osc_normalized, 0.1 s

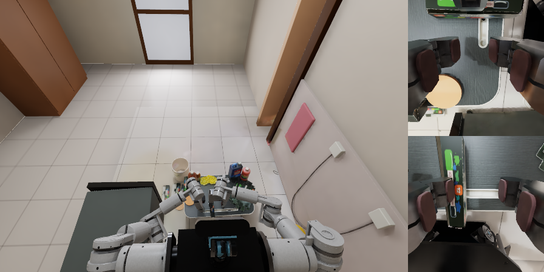R 440 -85 54, 0 0 -100, 2 -100 0, 83. L 430 30 67, 0 -19 -98, -100 -1 0, 57. Camera -86 66 1549, 65 -3 -76, -3 -100 2

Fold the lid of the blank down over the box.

[0.001, 0.001, 0.006, 0.000, 0.000, 0.000, -0.64, 0.000, 0.000, 0.000, 0.000, 0.000, 0.000, -0.12]
